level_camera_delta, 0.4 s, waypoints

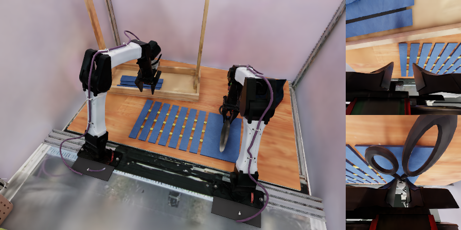R 264 758 595, -5 98 -17, 96 1 -26, 26. L -132 708 756, 5 98 17, 96 0 -28, 60. Camera 810, 0 77 64, 100 0 0

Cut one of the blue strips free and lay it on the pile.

R499466487497501500474 L500500500500500500499
